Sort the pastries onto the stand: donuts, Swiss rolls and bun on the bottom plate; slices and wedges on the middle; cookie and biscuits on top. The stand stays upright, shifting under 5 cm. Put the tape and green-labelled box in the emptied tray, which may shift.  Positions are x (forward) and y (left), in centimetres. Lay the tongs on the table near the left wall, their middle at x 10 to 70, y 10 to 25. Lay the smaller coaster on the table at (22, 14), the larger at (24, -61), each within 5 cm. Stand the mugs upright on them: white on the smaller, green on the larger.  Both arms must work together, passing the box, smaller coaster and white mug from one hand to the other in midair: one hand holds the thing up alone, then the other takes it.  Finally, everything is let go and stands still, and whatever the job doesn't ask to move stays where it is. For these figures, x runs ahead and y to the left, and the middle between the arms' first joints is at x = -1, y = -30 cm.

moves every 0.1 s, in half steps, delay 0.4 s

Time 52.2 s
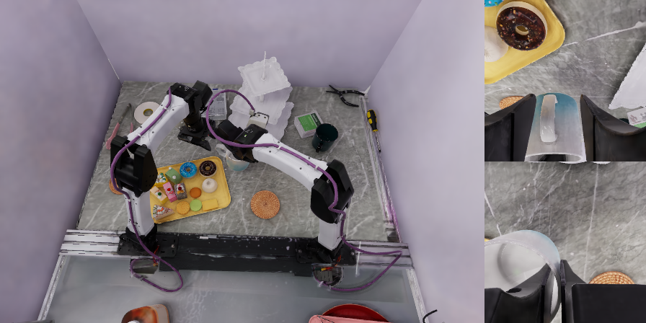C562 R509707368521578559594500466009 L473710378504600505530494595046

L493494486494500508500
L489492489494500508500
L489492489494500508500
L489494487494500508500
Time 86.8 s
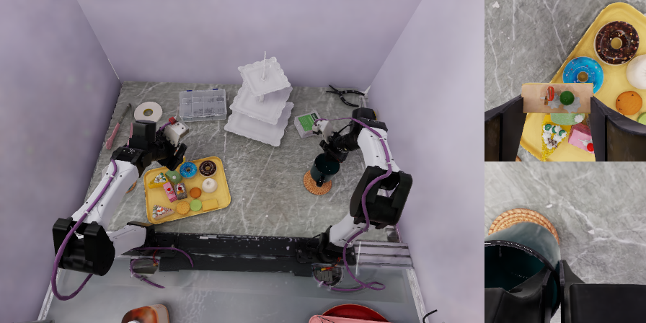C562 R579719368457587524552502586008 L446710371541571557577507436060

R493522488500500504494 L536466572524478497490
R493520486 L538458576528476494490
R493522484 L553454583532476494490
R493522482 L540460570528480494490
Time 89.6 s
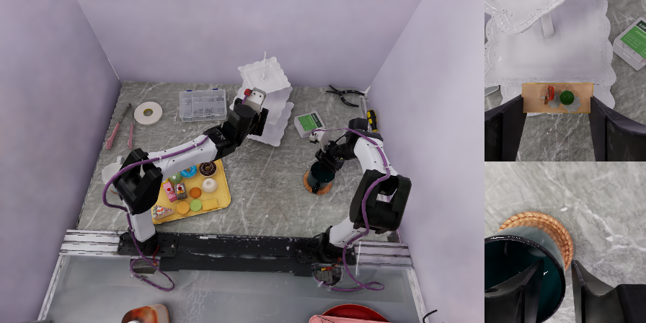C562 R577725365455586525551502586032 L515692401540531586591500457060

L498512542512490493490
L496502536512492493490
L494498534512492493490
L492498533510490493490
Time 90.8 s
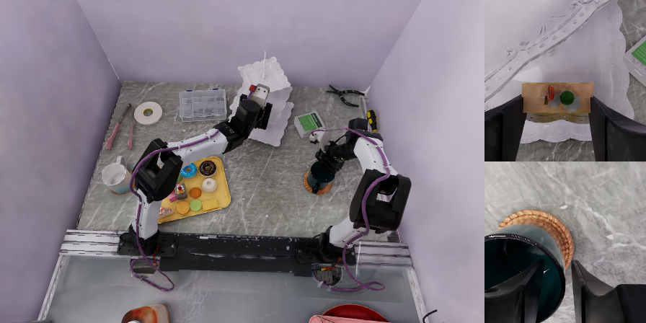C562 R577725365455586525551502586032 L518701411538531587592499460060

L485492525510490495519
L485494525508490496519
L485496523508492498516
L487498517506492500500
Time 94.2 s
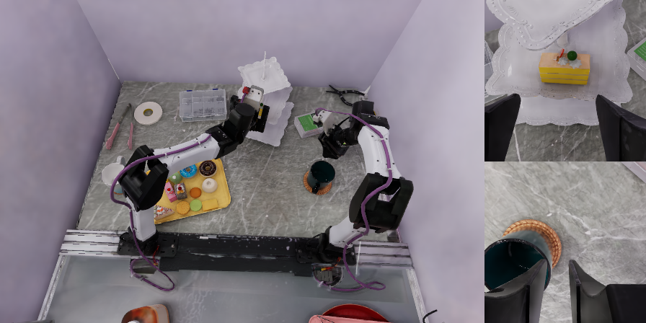C562 R576709373459585532563501577024 L511692403534528590593500464078

R476506596516538503495 L456510470481472489500
R470506600518538505500 L450520473479468489505
R468506602520538507500 L448528473479464491505
R470504602522538507500 L448526475481464491500
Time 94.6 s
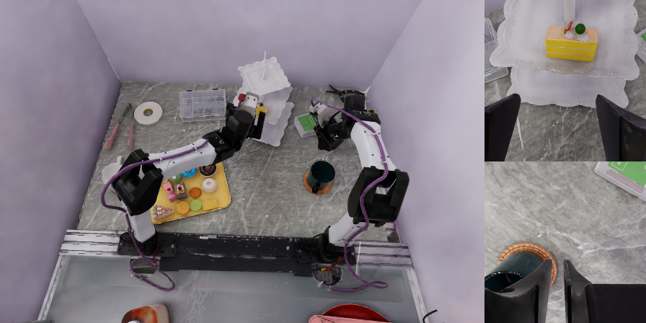C562 R572712382464585539575501567010 L507697397528535589596498471078

R466506604524538507500 L444528475484462493500
R464506606527538508500 L440528473484460495500
R464504602527534508500 L440528475486460495500
R460508599525532511500 L432534468484454497505
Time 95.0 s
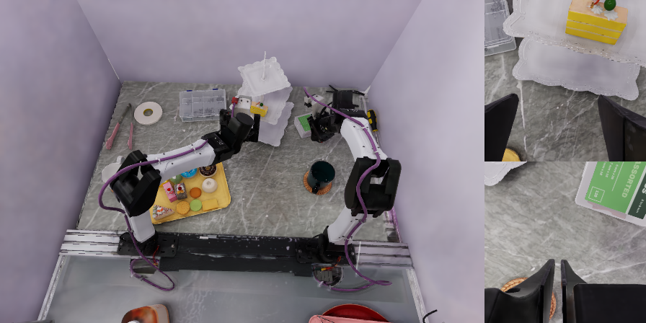C562 R568716394468582547584501555010 L501703395517544588599494485082

R455512595525530511500 L426538464482448497505
R460510576521524509500 L419542457480442497506
R465506560518518507500 L417540451482440497500
R480492543516512505500 L421534451484438499500
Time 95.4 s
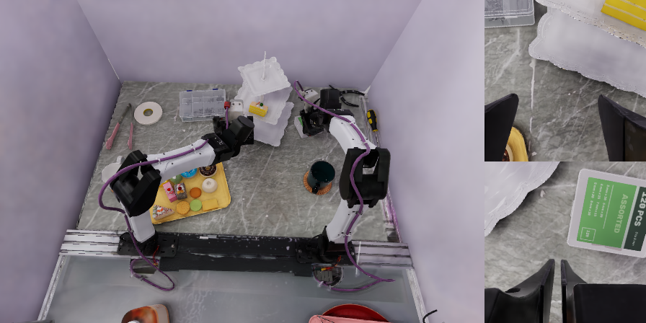C562 R562721404473579555590501543010 L494709392503551586600492501083

R490478537516510503500 L423526450488436499500
R494476530516508501500 L427524448490436501500
R494478526514506501500 L427524446492436500500
R493480522512504499500 L444514459496452502500
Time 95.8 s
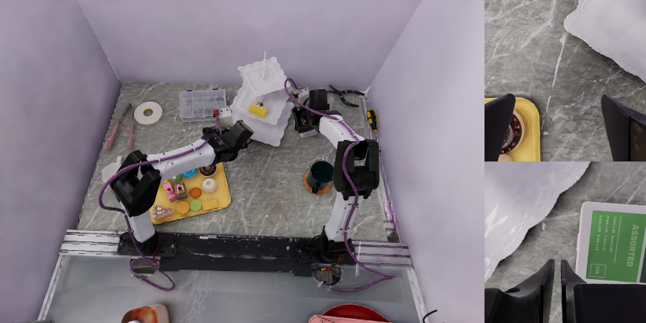C562 R557727411475577559593503536010 L483716385484560578596492527089

R493482520512504499500 L448512463498454504500
R493484518510502499500 L452508467500458506500
R495486514508502500500 L454508469502460508500
R498490508 L463502476502470508500
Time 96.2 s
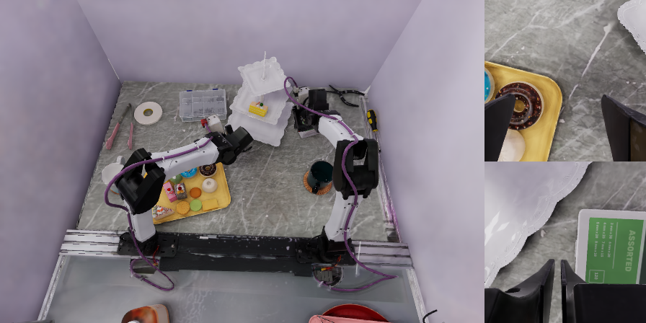C562 R557726412476575561594503534010 L475721378465566566585493552089

R502494504 L467500478505476510500
L471496482505480510500
L475498483505482510500
L475500485503484512500
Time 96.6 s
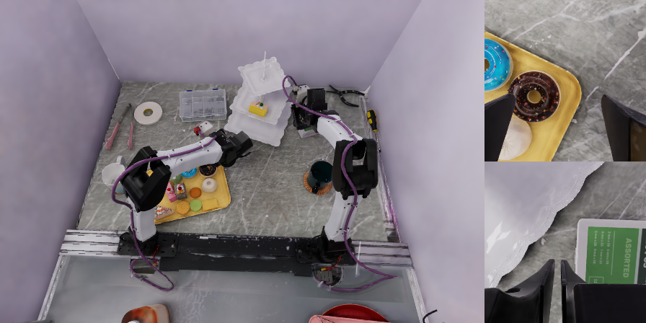C562 R556724414477573565594501533010 L471724373455568558575494566089

L475498487503484512500
L477498487503488512500
L479498487501490512500
L483496489501494512500
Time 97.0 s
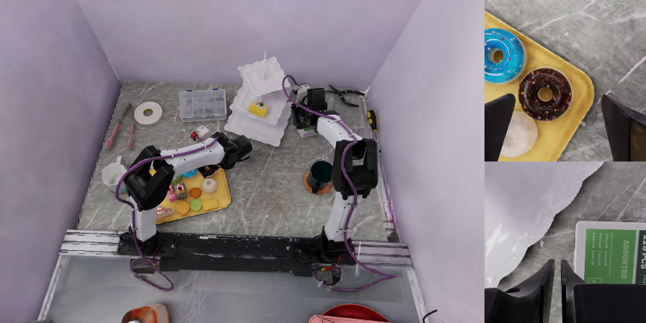C562 R556724415477573565595501533010 L469726371450567554569494572089

L484494493501496512500
L486490495501498512500
L486488497503498512500
L486488497503498512500
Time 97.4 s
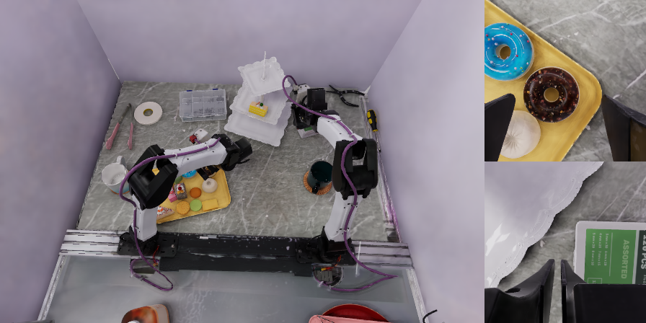C562 R556724415477573565595501533010 L468728369447567552566495575089

L486488497503498510500
L488488499503500510500
L490490499500500508500
L494492500
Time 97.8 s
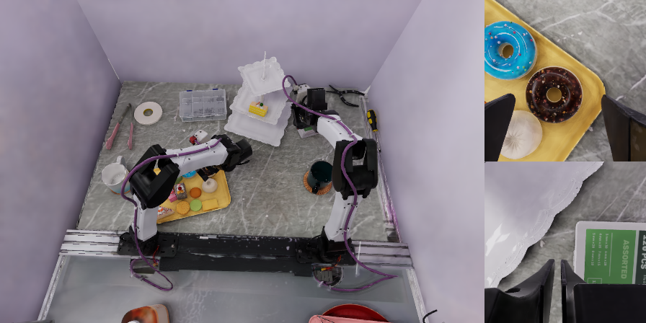C562 R556724415477572565595501533010 L467728369445566551565495576089

L498496500
hold
hold
hold
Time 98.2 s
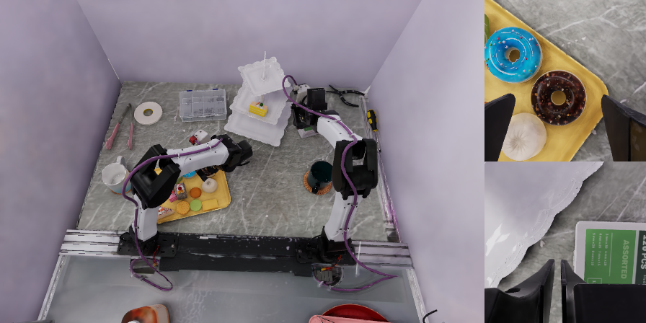C562 R556724415477572565595501533010 L466726369443564551565497576089

hold
R500500504502500502500 L504510504502500496500
R498504506504500502500 L508520508504500494500
R498518508 L508536508504500494500
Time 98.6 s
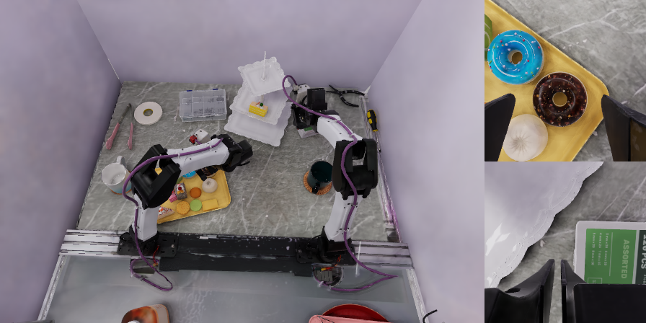C562 R556724414477573565595501533010 L466726369442563551565498576089

R499532510 L504552504
R498548506 L496560498498500500500
R500568498 L494558496
R501580490494500500500 L494544496
R501584482488500501500 L494532496498500500500
R501568486490500501500 L494522496
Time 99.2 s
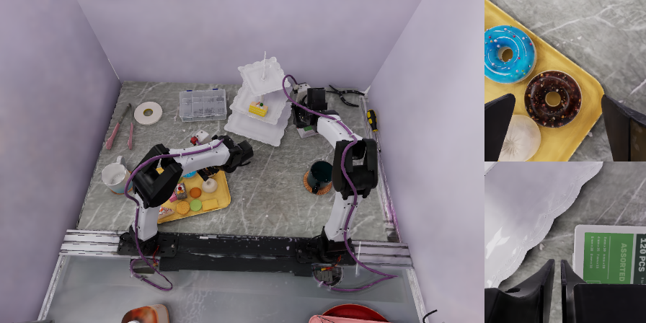C562 R556723416477570568595500533010 L467731370443564552565496576089

R501552488492500500500 L494518496
R505546488494498500500 L494514496
R509546487492496500500 L494514496
R521546487492496500500 L494512496
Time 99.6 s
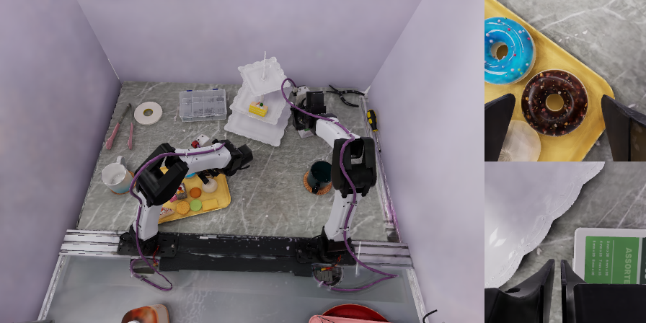C562 R556728416477571567595500533010 L467735369443564552565497576089

R529546486492496500500 L492512494
R543546483492498498500 L492512496
R549548479492498498500 L494508496
R549548475492498498500
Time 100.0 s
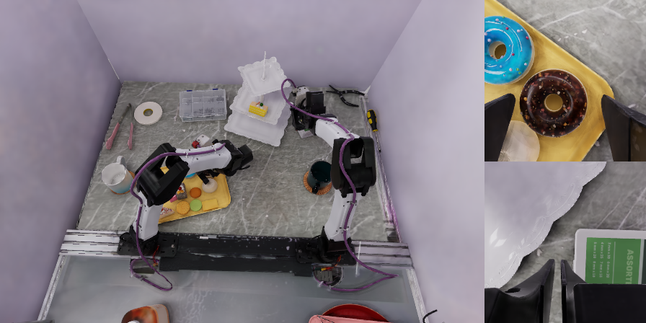C562 R556728417476570567594500534010 L467735370443564552565497576089

R548548471492496498500
R548542469494496498500
R548534471494496498500
R547530473496496498500
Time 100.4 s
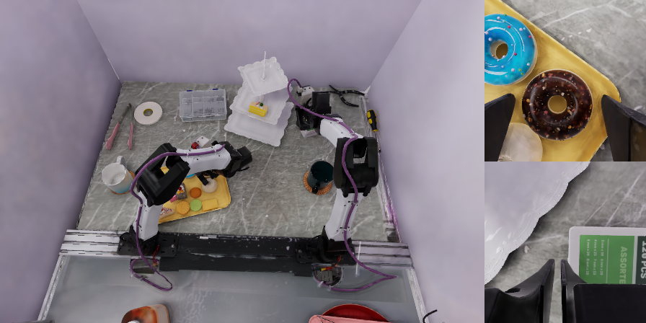C562 R562729416476570567594501533010 L466737369443564552565497576089

R547522477
R545522479
R545520481
R545520485496496498500
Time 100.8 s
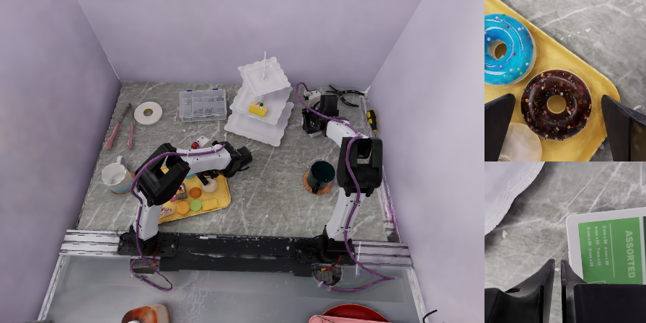C562 R569731414476571566594501533010 L466737369443564552565497576089

R545520489494496500500
R544520495494496500500
R542518504494496500500
R543520512
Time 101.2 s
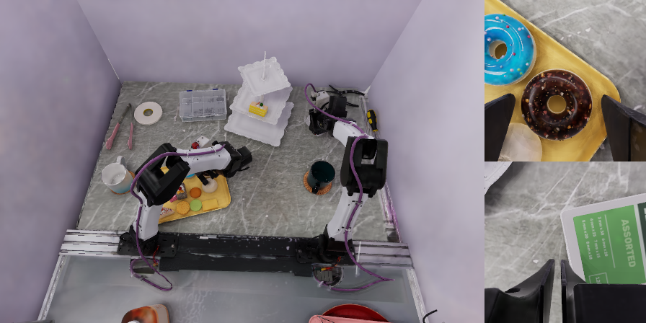C562 R576732414476571566594501533010 L466737369443564552566498576089

R541528512494496500500
R539534510492496500500
R537536508492496500500
R526534504492496500500
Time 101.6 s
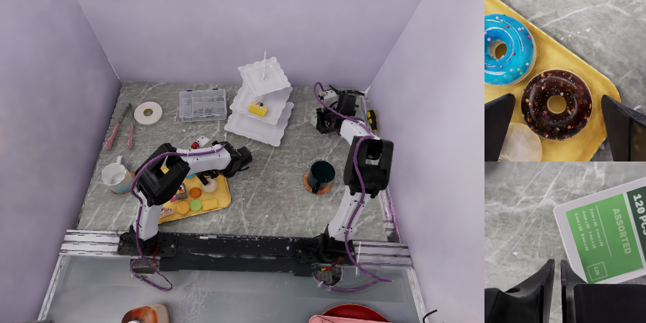C562 R583730415477571567595500533010 L466737369443564552566498576089

R522532503492496502500
R518530501494498502500
R518530503494498502500
R518530505
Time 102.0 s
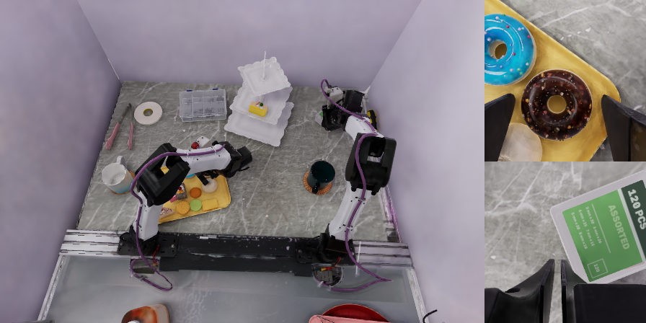C562 R588730418477571567595500533010 L466737369443564552566498576089

R514530503494498502500
R514530503
R516530501
R514528501
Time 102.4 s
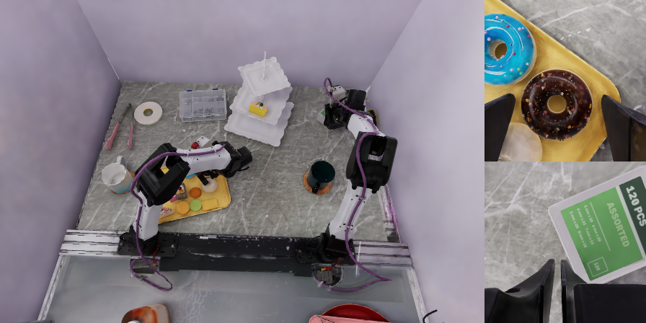C562 R590730420477571566595500533010 L466737369443564552565498576089

R512530499
R508530494
R504532494
R504532494
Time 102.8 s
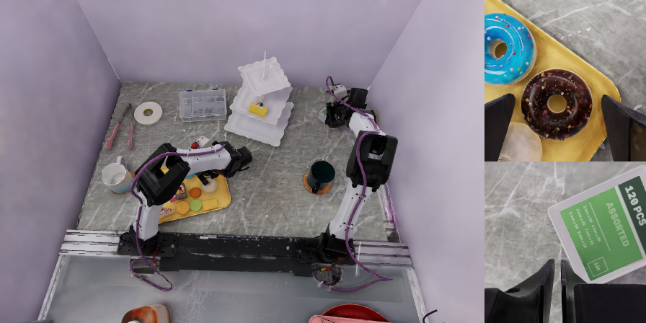C562 R592730422477571566595500533010 L466737369443564552565498576089

R504532494
R504528494
R502518494
R500506498
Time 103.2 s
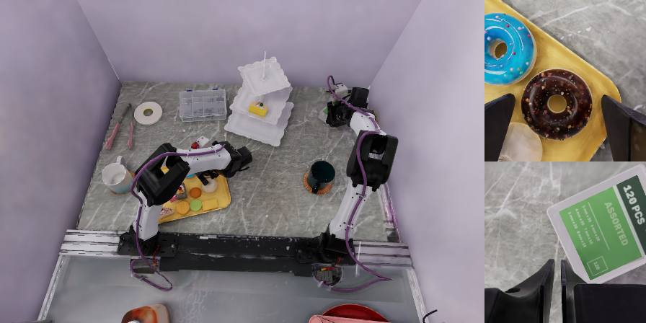C562 R592730422477571566594500533010 L466737369443564551565498576089

hold
hold
R496498494 L500500500500500500467
R493496490 L500500500500500500467
